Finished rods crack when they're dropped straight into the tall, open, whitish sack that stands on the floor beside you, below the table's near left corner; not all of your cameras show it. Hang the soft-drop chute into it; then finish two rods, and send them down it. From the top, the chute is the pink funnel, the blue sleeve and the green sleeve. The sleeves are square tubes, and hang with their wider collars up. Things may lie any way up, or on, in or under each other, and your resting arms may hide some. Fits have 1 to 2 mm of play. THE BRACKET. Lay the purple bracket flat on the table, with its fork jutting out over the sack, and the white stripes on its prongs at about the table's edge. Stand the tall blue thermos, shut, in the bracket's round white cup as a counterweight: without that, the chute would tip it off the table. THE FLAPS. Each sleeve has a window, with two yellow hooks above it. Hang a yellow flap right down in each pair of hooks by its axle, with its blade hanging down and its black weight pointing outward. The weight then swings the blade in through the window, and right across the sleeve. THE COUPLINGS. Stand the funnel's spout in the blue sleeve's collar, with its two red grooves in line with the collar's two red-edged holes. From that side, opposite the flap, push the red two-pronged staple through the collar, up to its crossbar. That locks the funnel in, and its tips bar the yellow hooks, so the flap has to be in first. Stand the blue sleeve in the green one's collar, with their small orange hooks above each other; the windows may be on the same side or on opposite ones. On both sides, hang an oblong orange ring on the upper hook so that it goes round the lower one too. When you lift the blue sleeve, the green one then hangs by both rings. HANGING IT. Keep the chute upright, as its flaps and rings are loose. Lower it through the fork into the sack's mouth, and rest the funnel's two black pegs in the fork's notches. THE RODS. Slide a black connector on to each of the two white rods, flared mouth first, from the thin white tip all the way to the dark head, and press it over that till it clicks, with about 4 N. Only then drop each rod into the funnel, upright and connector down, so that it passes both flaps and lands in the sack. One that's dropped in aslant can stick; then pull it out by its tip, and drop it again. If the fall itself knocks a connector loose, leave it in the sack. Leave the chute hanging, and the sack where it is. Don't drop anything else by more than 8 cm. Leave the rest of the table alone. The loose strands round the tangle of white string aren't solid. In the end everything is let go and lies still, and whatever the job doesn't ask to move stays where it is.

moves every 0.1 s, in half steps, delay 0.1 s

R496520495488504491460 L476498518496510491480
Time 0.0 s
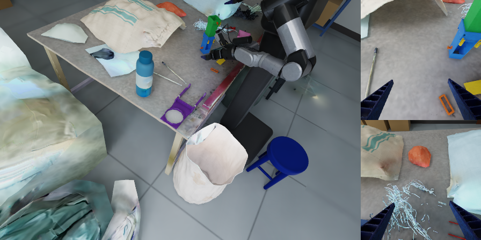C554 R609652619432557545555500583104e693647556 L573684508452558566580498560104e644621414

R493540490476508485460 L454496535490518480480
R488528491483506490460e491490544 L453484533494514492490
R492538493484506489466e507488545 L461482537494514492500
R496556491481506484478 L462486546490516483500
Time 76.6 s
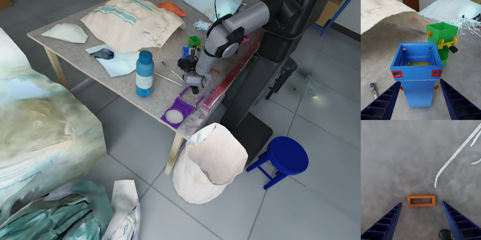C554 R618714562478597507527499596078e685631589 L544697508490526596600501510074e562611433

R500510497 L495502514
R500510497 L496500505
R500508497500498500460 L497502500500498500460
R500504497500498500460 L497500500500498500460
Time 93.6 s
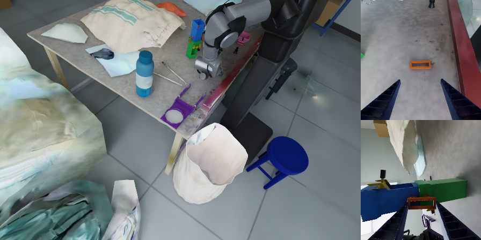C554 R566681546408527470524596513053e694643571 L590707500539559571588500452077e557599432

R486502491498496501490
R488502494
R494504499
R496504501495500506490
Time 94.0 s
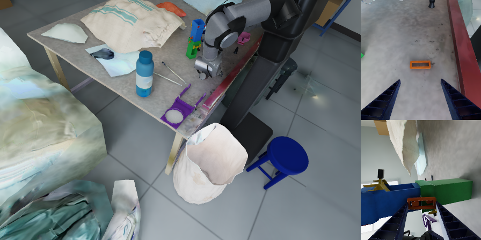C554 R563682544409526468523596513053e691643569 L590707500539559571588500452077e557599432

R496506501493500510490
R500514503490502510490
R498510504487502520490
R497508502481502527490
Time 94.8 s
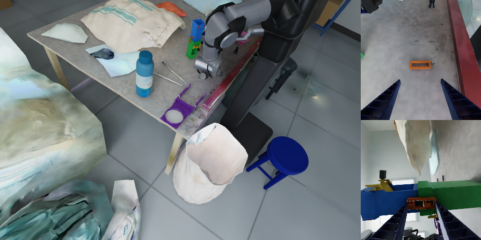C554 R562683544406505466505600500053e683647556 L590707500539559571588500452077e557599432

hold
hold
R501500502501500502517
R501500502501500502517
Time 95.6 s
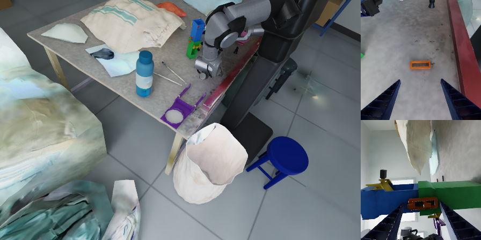C554 R562683544406504467504600501068e684647556 L590707500539559571588500452077e557599432

hold
R516500505
R530498510
R523500507
R518498504
R521498504e521496521
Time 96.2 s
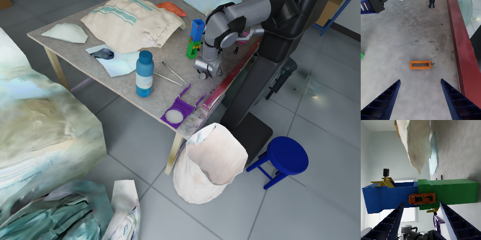C554 R566683546406505467504600501068e688647557 L590707500539559571588500452077e557599432

R520500507e524496525
R516500501
R511496502
R512500503
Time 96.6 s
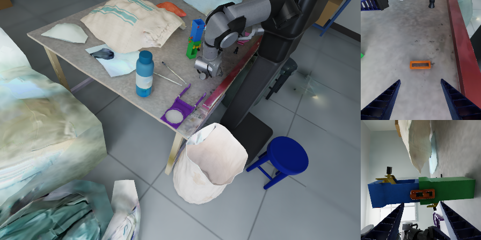C554 R570683547406505467504600501068e691647560 L590707500539559571588500452077e557599432

R512500503
R512498503
R511498504
R507498502e506496515
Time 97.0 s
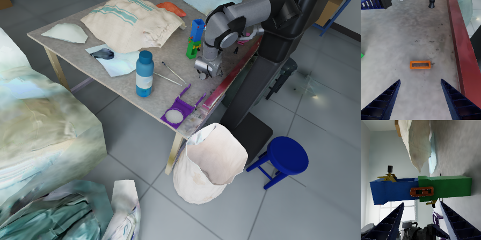C554 R572683547406505467505600501068e693646560 L590707500539559571588500452077e557599432

R502498503e504496515
hold
hold
hold
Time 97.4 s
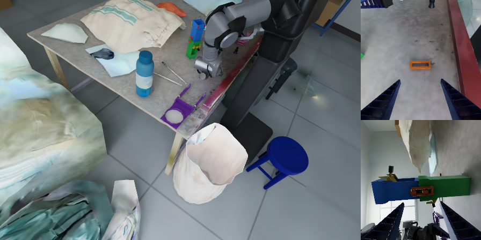C554 R573683548406505467505600501068e694646562 L590707500539559571588500452077e557600433

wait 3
L511518522
L523534543
L515522529
L507516520
L511522524
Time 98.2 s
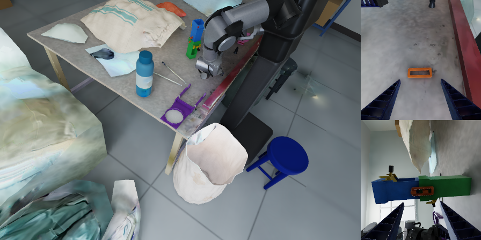C554 R573683548406505467504600501068e694646562 L593711506539559571588500452077e558605435

L515518526
L508514517
L502510509
L500508503
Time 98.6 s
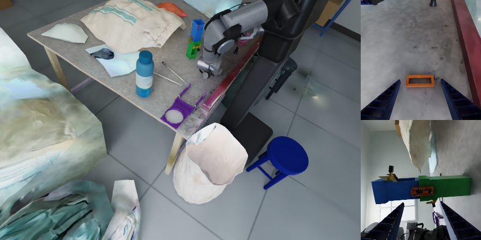C554 R573683548406505467504600501068e694646562 L596714511539558571587500452077e559609438

L500508500
L501508502
L498506501500500500460
L497504500500500500460
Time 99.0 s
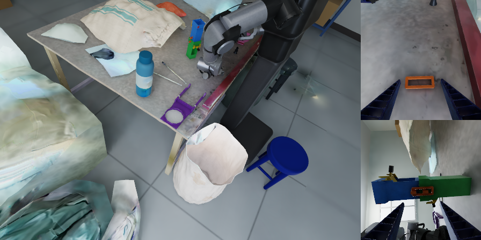C554 R573683548406505467504600501068e694646562 L596716511539558571588500452070e559610438

L497502500500500500460
L499500498500500500460
L499500498500500500460
L499500498500500500460
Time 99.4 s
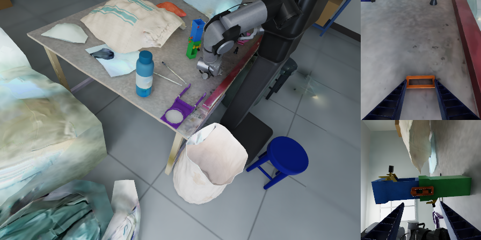C554 R573683548406505467504600501068e694646562 L596716512539558571587500452053e559610438

L499488498
L497476500
L498470501
L498470504
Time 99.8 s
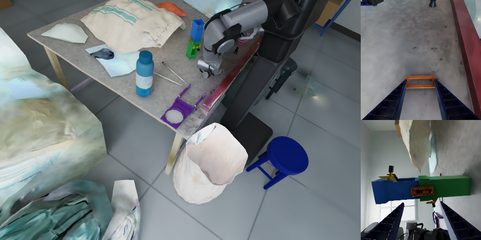C554 R573683548406505467504600501068e694646562 L596713511540559571587500451053e558608437

L500482503
L500492503
hold
hold
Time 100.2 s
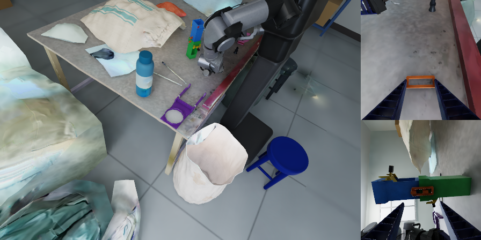C554 R573683548406505467504600501068e695646562 L596710511540558571587500451053e558606436

hold
R528500511508490497512 L491490504500488497490
R555500523515482494512 L485480506498476491490
R553498527515484494506 L491480502498478491490
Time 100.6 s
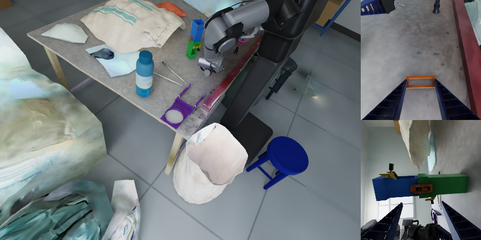C554 R577683550407508463506600505076e697645565 L594709512536558573590498457053e558605434

R550496523515484496500 L491482504500480493490
R556498531516482495500 L486486505500476493490
R556500538516482495500 L485486504500476493490
R553500537518480494500 L484486505498476491490
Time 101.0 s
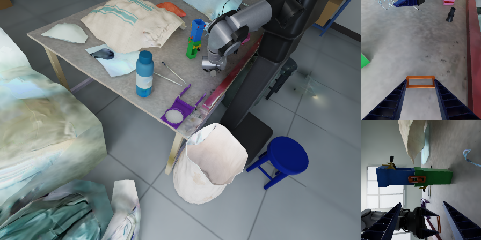C554 R588683556413516453509598518079e704639576 L591705513526557578596493473053e562605428

R553502543520480493500 L479484506500474493490
R542500536516484495500e509478528 L484486505501478494490
R542504536518482494500e505478526 L482486503501474492490e517500480
R549504545520480493500 L475484507500470490490e520502477
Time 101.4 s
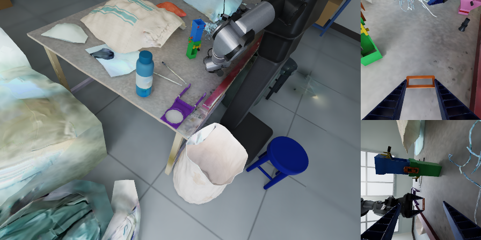C554 R599683563422527444509594532079e706633584 L587702515515556582599488490053e566605422

R532502539515486494500 L484488505500480493490
R532504536517484492500 L479486506502478493490
R544506542522478489500 L470482507503468490490
R547508552524476489500 L463478508500464487490
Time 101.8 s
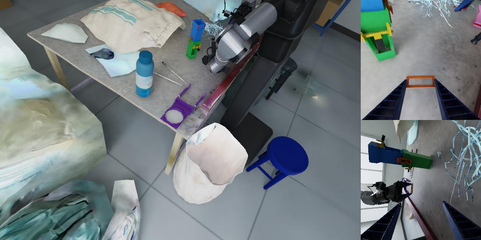C554 R607684572431539439509588546079e706627591 L581699516502555584598483509053e569605418

R546508548526474491500 L459476509502464486490
R545510549526476488500 L448472507500466487490
R542510549526476488500 L444474502499468486490
R537508542523476490500e483480518 L438470504498474484490
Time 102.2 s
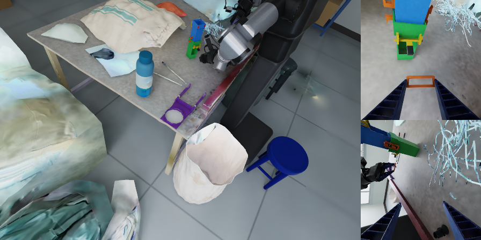C554 R617686582447556436506577563079e703619598 L571695517485556582590473535053e570603417

R535508539520480490500e484484512 L436472501495478484490
R520504530515486494500 L448476504497484490490
R522504529515486494500 L450478503499488486490
R527506529517484492500 L440478500497490480490
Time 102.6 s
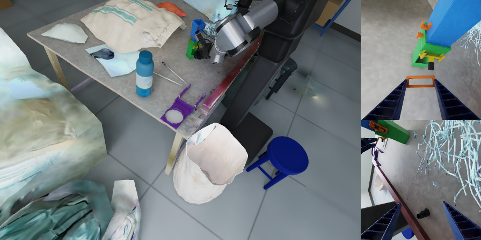C554 R623688589459568439500567574079e700615602 L560690517480560577579464549053e565596419

R526506531517484492500 L428476502496490481490
R529508535520482490500 L433476511506494478490
R534510545523478487500 L433476518515496474490
R533510547526476488500 L445488514519494473490
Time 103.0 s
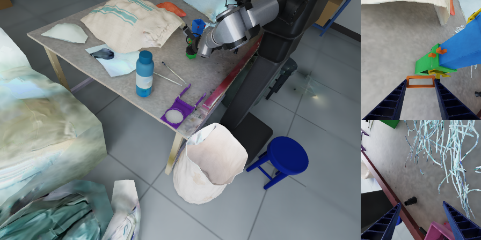C554 R630690597472578445494556583079e698611604 L548685519488561578569449551053e565593419

R532510546526476488500 L456490518525494476490
R531510544525476486500 L470494517527494477490
R528510547525476486500 L476494521527496477490
R526510548525476486500 L486498521526498475490e516562531
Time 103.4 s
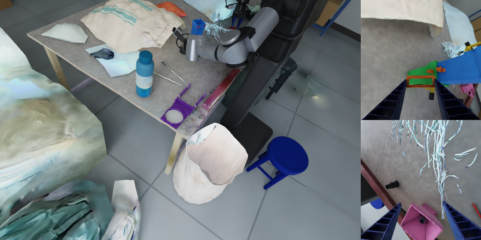C554 R636692607489590458483540590079e694607606 L542682524497547588557428540053e574611418

R526510548525478486500 L487496525526498475490
R522512546525478486500 L494498525525498473490
R522512546525476483500 L498498524525498473490
R517512545525476483500 L504500525522496473490
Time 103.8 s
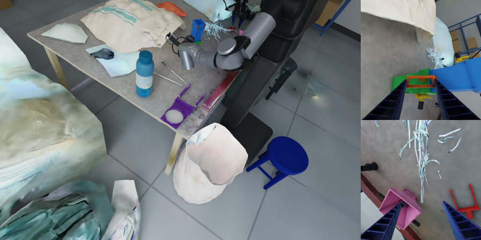C554 R642694618504597475471525592079e690605607 L541681529505529596541412525053e576623426

R512512546524478485500 L509502528520494470490
R511514544524478482500 L508502517510496483490
R509514546524478482500 L501502504
R503514543523480480500
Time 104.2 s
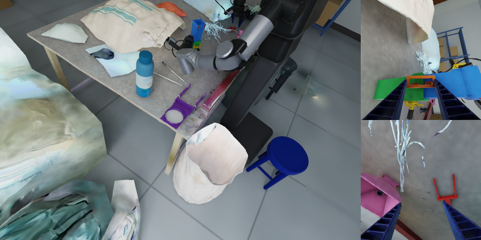C554 R644697629519598496457512590079e684605607 L542681533506517598527405515053e578629432

R504514545523480480500
R500510523513488488500
R501510522512490489500
R499510528515488486500
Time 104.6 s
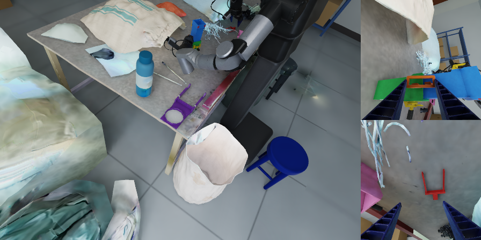C554 R645699636529595512448506585079e676607605 L542681533506518598527405516053e578629432

R498510524513488488500
R498506514508494494500
R500506510506494495500
R500508513508494494500
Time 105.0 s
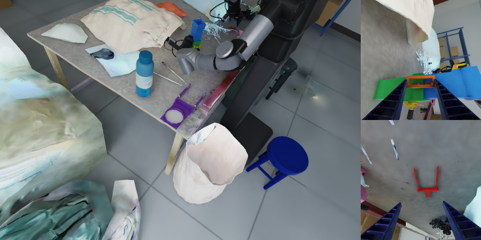C554 R645701641535591521442503581079e671608602 L542681533505518598527405516053e578629432

R498508511505494494500
R500506510505494494500
R500506510506494495500
R498508507505496496500
